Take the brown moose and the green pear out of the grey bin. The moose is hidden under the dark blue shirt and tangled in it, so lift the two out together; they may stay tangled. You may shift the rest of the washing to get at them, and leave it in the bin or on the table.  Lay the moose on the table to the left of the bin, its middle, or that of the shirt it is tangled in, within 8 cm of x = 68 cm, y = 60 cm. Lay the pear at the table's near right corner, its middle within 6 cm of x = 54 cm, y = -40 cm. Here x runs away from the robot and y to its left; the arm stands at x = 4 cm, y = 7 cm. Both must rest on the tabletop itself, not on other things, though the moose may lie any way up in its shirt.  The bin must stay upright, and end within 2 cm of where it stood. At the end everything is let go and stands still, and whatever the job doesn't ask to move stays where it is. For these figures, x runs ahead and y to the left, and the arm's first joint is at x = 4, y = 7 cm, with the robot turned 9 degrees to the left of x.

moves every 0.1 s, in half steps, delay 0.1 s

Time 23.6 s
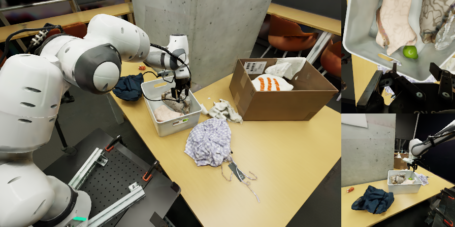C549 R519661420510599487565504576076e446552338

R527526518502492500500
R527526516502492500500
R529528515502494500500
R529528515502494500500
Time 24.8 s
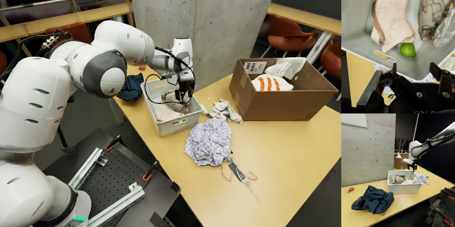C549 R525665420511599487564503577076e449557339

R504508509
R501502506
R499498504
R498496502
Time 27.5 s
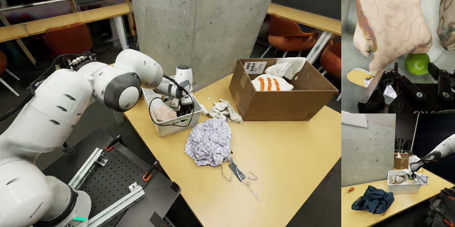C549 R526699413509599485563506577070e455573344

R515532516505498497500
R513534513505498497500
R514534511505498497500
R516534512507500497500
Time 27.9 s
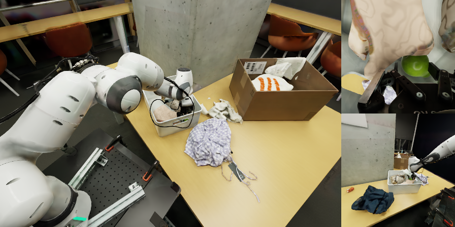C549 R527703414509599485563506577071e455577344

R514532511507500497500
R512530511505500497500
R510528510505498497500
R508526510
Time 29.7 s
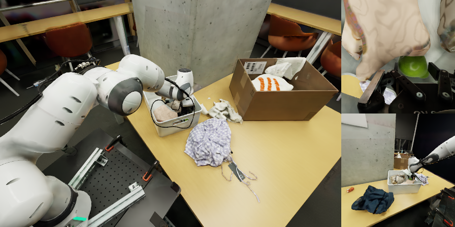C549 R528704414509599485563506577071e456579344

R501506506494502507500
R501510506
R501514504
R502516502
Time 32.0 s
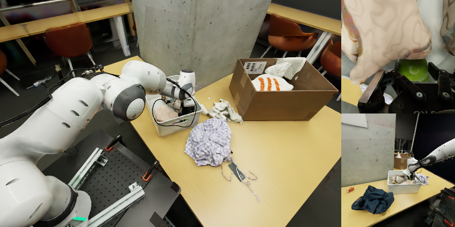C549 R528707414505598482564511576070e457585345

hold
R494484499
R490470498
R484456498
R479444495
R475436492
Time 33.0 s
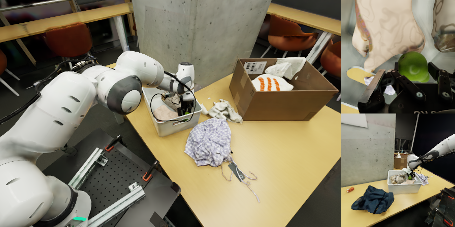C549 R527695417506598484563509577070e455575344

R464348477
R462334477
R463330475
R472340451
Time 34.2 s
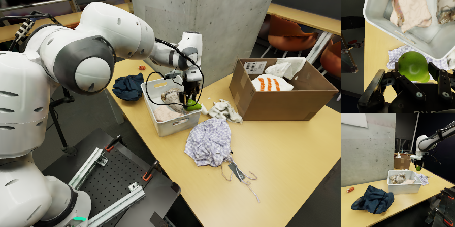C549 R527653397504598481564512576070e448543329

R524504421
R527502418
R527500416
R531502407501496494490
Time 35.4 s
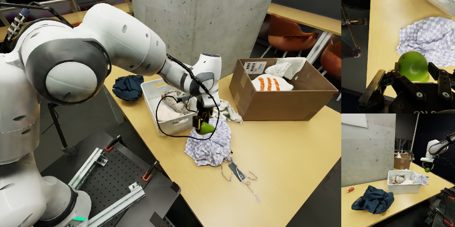C549 R541658364503598481564513576070e451537317

R525506426501498494490
R526508424501498494490
R528510420501496494490
R529514416501496494490
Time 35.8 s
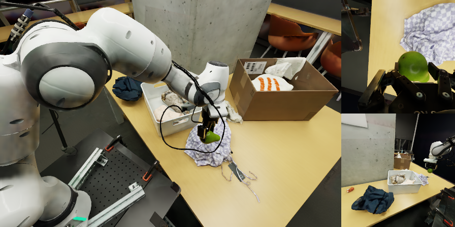C549 R545660353503598481564513576069e453537314

R533518409501498494490
R535522408501498494490
R537526408501498494490
R539532410501498494490
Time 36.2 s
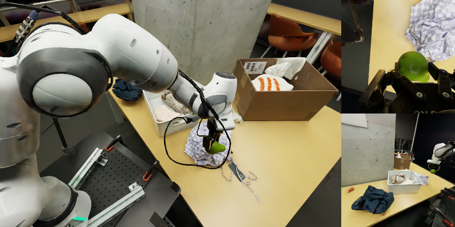C549 R550663341503598481564513576069e455537311

R538538412501498494490
R540542415501498494490
R540546415501498494490
R541548417501498494490
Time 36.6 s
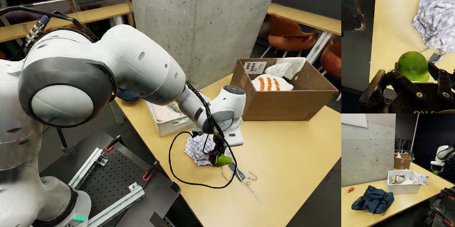C549 R554667330503598481564513576069e458538308

R541550417501498494490
R543550420501498494490
R544550422
R546550422
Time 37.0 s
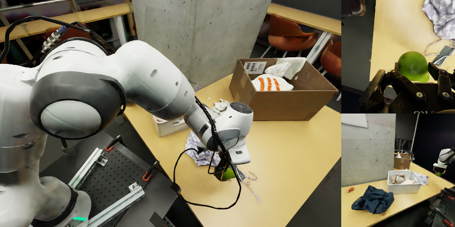C549 R559674317503598481564513576069e463541305

R550550423
R552552424
R552552424
R552554424
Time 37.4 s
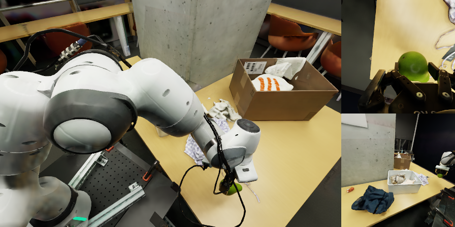C549 R564682303503598481563513576069e468547301

R549558427
R549562429503500495490
R545568436503500495490
R543568446503500495490
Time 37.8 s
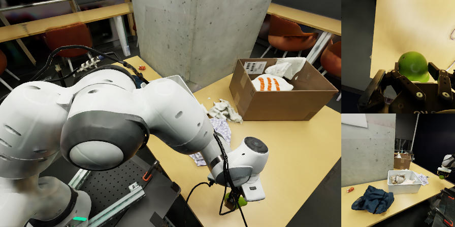C549 R568690292503598481564513576069e474553298

R538558461503498495490
R533552473503498495490
R529544482503498495490
R528538486503500495490
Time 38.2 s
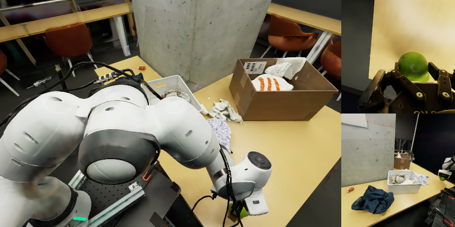C549 R571698285503598480563513576069e478559296

R525532487503500495490
R523522491506500493490
R519520496506500493490
R517520498505500495490
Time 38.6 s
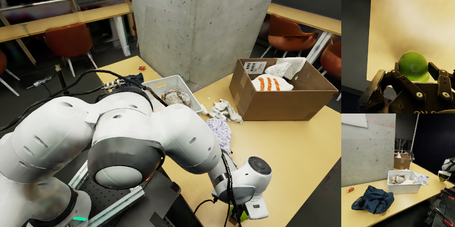C549 R572703283503598480563513576069e480563295

R516522500503500495490
R516524502503500495490
R514524501503500495490
R514520501503500495490
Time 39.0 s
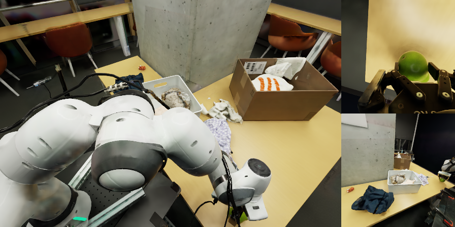C549 R572705283503598481563513576069e481565295

R514514501504500493490
R516508502504500493490
R514504501503500495490
R515504499503500495490
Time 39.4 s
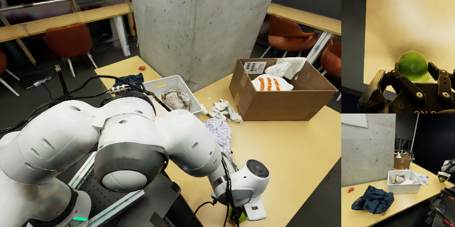C549 R573707283503598481563513577069e481567295

R513504499503500495490
R511504498
R507504497
R504502499
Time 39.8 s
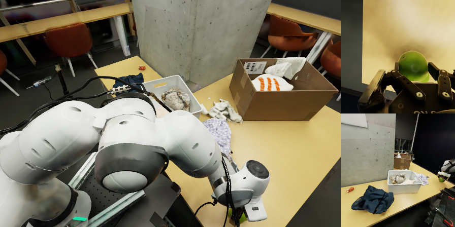C549 R574707283505598481563511577069e482567295

R502502500
hold
hold
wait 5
R498502502500500500519
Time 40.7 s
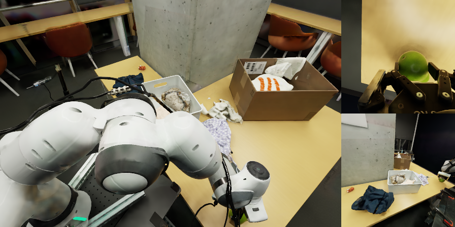C549 R575707282506598482563511577069e482567294

R498502502500500500519
R498500502500500500519
R498498500500500500512
R500474502
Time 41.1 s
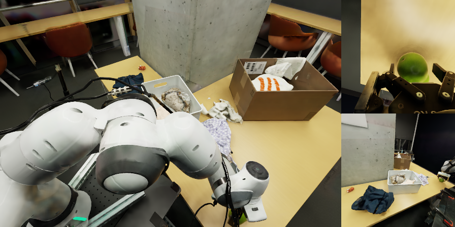C549 R574708283506598482563510577087e482568294

R499454504
R495418511
R490386516
R479364522
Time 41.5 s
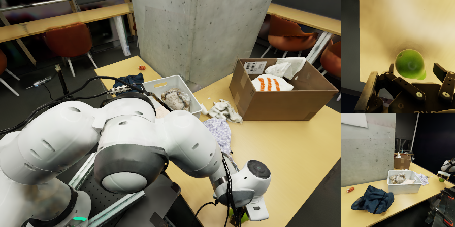C549 R577704284508598483563509577088e481565294

R464356523499502506500
R455374516498502508500
R453396510498502510500
R453434500496502509500
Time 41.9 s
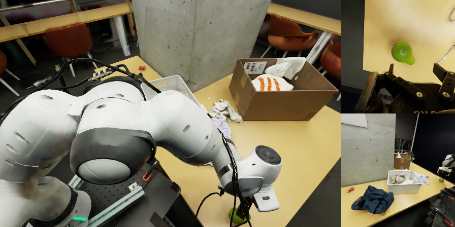C549 R578687288509598484563507577088e476556295

R458462495496502507500
R461480491496502507500
R465488490494502507500
R469486491494502507500
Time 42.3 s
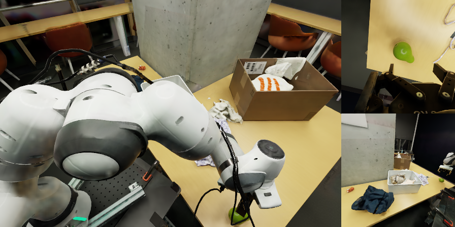C549 R577682289508598484563507577088e474551295

R471484491495500505500
R477482493495500505500
R483484494
R489488495
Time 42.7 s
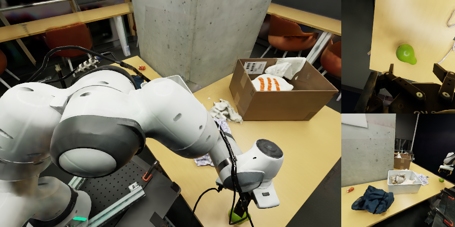C549 R574682288506598483563510577088e473550295

R495494497
R499500496
R503504497
R505504497
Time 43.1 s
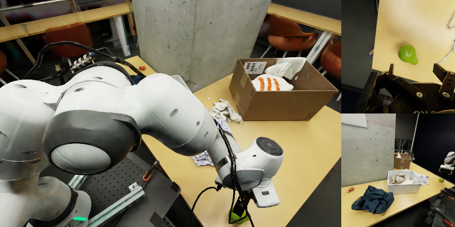C549 R572680288505598482563511577088e471549295

R504504499
R506504501
R506504501
R506504501
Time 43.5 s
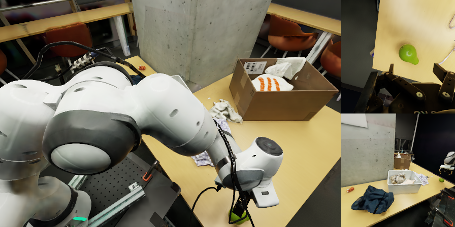C549 R572680287505598482563511577088e471549295

R506504501
R506504501
R506504501
R506504501
R506504501
R506504501
R506502501
R504502501
hold
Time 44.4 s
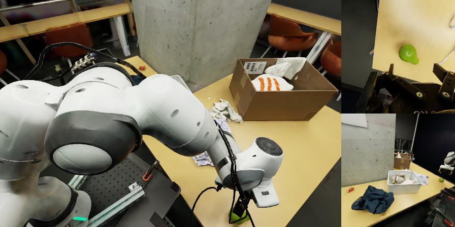C549 R573680288505598482563511577088e472549296

hold
hold
hold
hold
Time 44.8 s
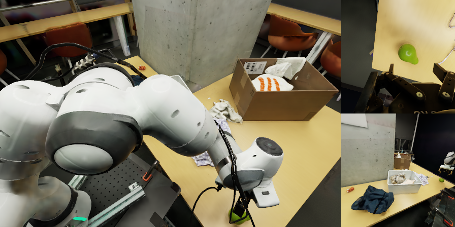C549 R573681288505598481563511577088e472549296

done
